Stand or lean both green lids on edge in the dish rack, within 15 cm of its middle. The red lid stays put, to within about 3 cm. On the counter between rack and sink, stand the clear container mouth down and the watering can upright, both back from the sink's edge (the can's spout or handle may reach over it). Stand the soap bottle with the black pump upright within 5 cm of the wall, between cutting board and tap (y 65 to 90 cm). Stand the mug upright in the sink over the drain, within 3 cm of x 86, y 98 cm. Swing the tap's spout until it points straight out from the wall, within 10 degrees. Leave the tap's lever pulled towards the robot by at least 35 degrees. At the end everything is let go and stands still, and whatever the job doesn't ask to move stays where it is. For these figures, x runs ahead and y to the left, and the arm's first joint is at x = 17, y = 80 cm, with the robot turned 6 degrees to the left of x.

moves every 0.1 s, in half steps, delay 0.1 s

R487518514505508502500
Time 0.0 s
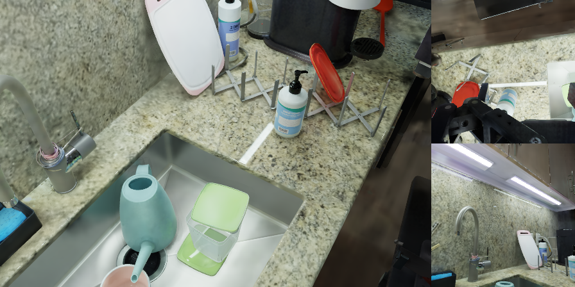C548 R577586365511597519433522429088e660531274

R477534527512514503500
R464554543517522505500
R459564554522528505500
R462564558523528503500
R463564560524528504500
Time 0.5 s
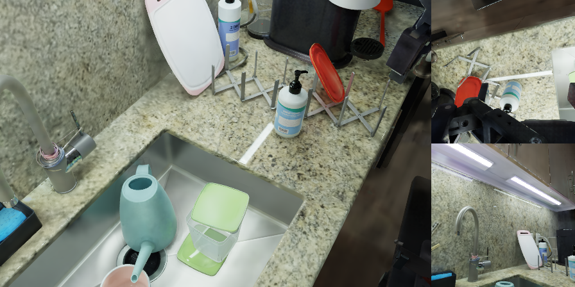C548 R572593370509596525426523437088e657529275

R461564564524530506500
R463560560524528506500
R462562562523528508500
R459564563525528509500
R461560559523528508500
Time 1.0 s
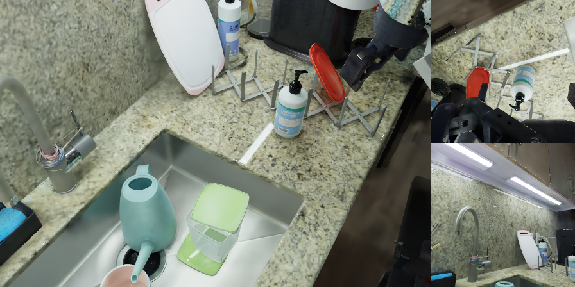C548 R564605380509593536415526453088e647524278

R461564559524528510500
R460566561524528510500
R464562558523526512500
R463568556522526514500
R462570558523526517500
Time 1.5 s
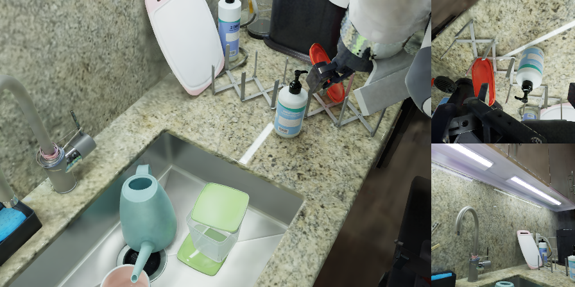C548 R556617389509588547407525472088e635521284

R466566553521522516500
R464570552521522518500
R464574552522522520500
R467564547521520518500
R463568549521520522500
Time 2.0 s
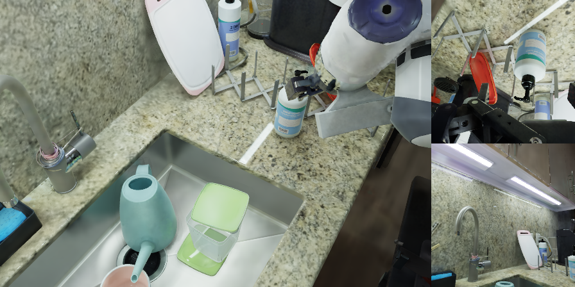C548 R551629397508581558402518489088e623519294

R461566550520520524500
R463562549518518523500
R467558547513514521500
R471548542510510517500
R476540540510508513500
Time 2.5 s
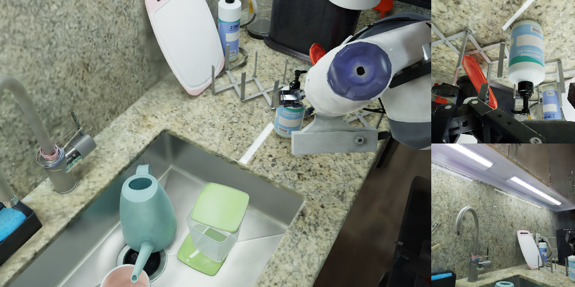C548 R547641404506574567400507501088e615519307

R480530535509506510500
R482524531508506508500
R486516527506504507500
R489512526505504504500
R491512525505504502500
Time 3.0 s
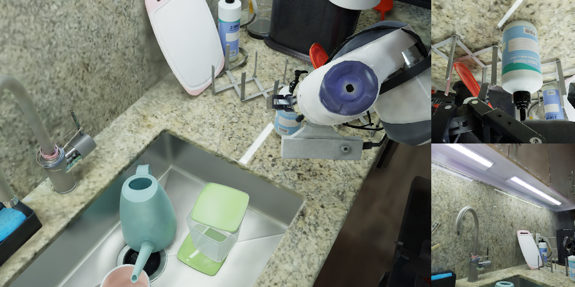C548 R545647408504572569400502504088e612521315

R493512525505502502500
R493514525
R494510524
R496504520
R496500518
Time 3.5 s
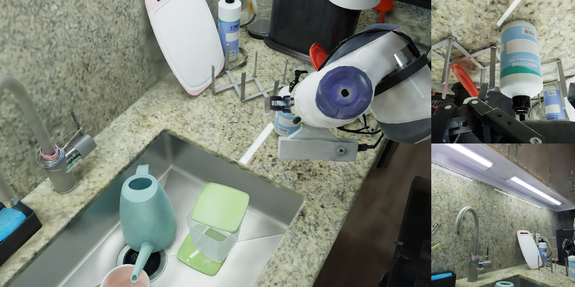C548 R545649410504572570400501505088e610522319

R498498514
R498498514
R499498513
R498498510
R497500507
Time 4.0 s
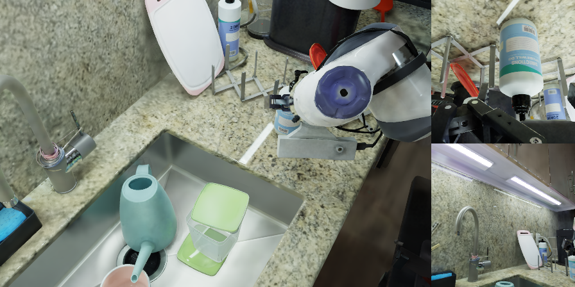C548 R545649411504571570400500505088e610522320

R497500503
hold
hold
hold
hold
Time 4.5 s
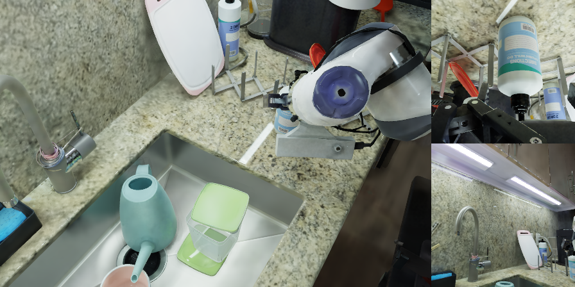C548 R544649412504571571400500505088e610523321

hold
R503514514
R505528528
R503546543
R504558552
R500562555
R500558550
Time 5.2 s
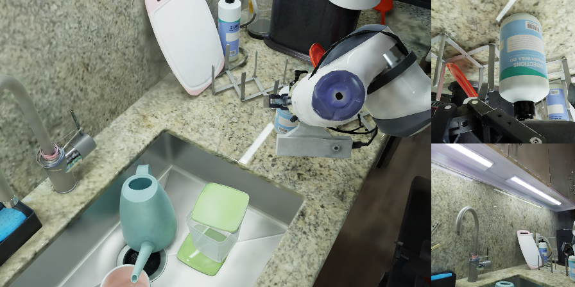C548 R545654417504570571400500505088e608525327

R499550543
R498534530
R499526523
R498520519
R500518520
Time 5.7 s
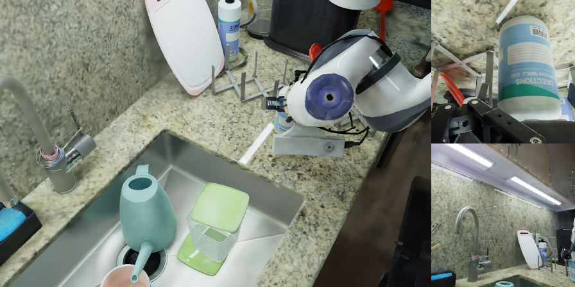C548 R545661423504571571400500505088e606529336

R503518519
R504518517
R504518517
R504518517
R503514512
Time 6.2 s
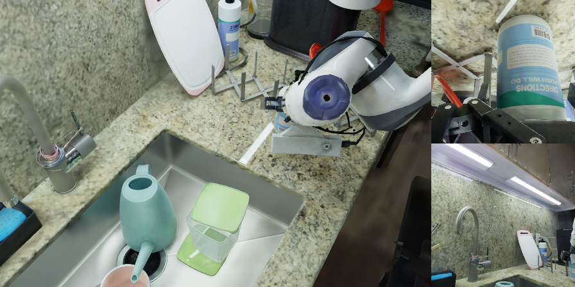C548 R545664426504571571400500505088e606531339

R503510508
R502506505
R503502503500500500460
R502500501500500500460
R500500500500500500460
